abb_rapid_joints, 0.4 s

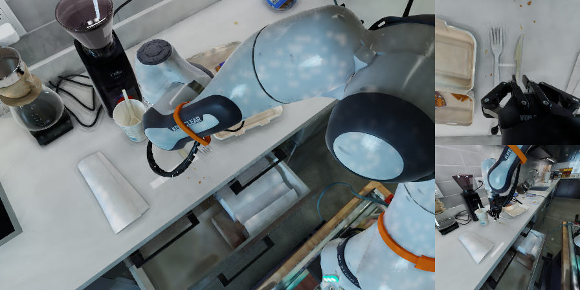R joints 6 19 9 -121 -6 144 20, 576 153 38, 6 1 -100, 2 100 1, 22. Camera 149 327 836, 34 -29 -89, -63 -77 0
MoveAbsJ [5.7,18.8,9.3,-121.0,-5.6,143.6,20.0], vmax, fine, tool0;
g_MoveTo 21.7;

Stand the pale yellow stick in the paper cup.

MoveAbsJ [7.0,21.7,8.1,-120.4,-8.3,146.8,22.7], vmax, fine, tool0;
g_MoveTo 21.5;
